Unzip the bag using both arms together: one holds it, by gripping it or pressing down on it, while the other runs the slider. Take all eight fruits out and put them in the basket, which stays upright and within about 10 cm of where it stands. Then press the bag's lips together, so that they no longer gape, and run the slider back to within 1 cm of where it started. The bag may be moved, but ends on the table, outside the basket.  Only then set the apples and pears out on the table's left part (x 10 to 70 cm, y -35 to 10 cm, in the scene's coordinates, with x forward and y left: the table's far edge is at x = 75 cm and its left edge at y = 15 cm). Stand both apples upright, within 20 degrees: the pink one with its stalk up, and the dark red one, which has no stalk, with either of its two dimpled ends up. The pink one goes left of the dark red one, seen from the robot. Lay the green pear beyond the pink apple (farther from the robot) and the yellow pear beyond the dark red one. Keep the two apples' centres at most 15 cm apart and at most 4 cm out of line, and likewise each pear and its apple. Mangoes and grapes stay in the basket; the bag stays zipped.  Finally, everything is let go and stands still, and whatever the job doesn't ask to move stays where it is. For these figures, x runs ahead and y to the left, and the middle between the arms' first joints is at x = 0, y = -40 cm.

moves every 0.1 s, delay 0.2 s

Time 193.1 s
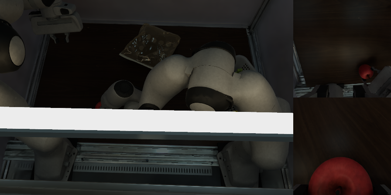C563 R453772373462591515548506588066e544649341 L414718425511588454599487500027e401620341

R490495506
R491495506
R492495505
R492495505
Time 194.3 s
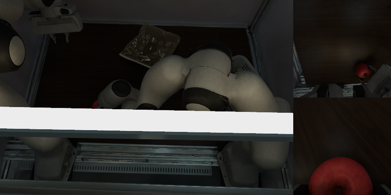C563 R450772375460590516549506587066e543651342 L414718425511588454599487500027e401620341

hold
hold
hold
hold
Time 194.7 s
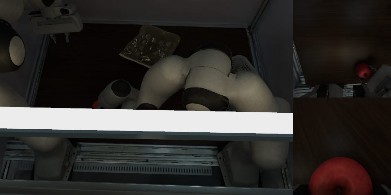C563 R450772375460590516549506587066e543651342 L414718425511588454599487500027e401620341

hold
R501499500500500500514
R501499499500500500513
R501499499500500500509
R501499499
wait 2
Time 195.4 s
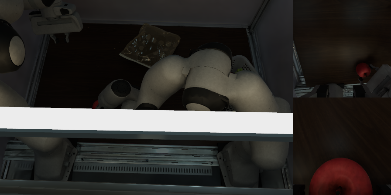C563 R450772375460590516549506587077e543651342 L414718425511588454599487500027e401620341

hold
R505484498
R508469497
R518447495499494497500
R527431494498489494500
